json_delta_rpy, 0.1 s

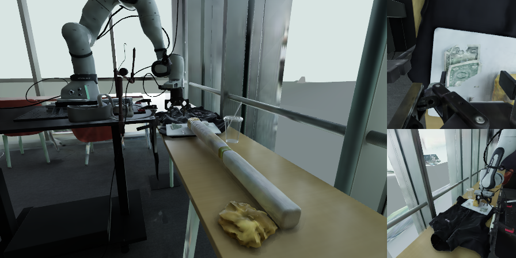R 486 -117 95, 0 0 -100, 100 2 0, 77. Camera 258 -1316 372, 25 93 -28, 96 -26 0

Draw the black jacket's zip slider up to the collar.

{"arm": {"position": {"x": 8.4, "y": 8.6, "z": 0.5}, "grip": 0.75}}
